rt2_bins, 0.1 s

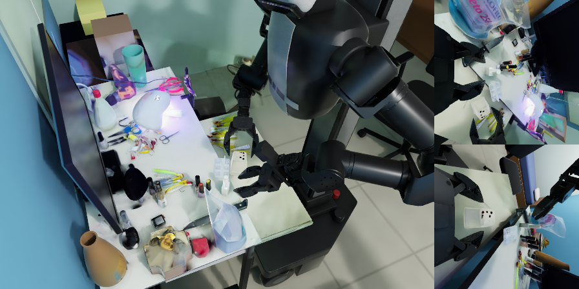R 180 -44 -40, 39 78 -50, 89 -45 0, 83. L 272 132 69, 57 -47 -67, -64 -77 -1, 51. Camera 567 702 1047, -23 -60 -77, -93 36 0

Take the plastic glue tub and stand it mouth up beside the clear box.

0 128 128 128 128 128 128 37 128 128 128 128 128 128 110
